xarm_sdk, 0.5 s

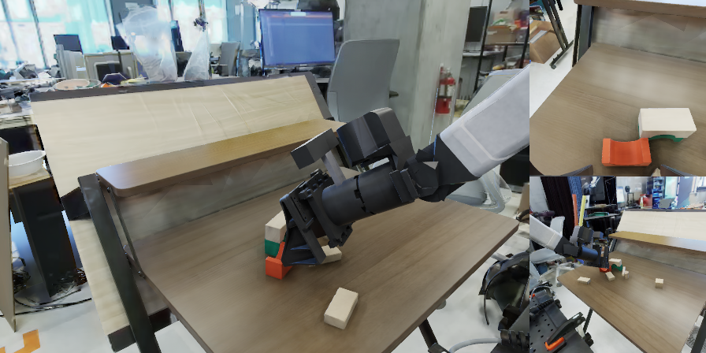R 596 100 46, 78 33 -53, 40 -92 1, 74. Camera 240 419 353, 76 -55 -36, -59 -80 -3
arm.set_servo_cartesian([596.2, 100.0, 46.0, 179.3, -58.2, 23.9])
arm.set_gripper_position(845)

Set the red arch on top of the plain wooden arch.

arm.set_servo_cartesian([614.8, 108.2, 47.0, 178.6, -59.6, 25.0])
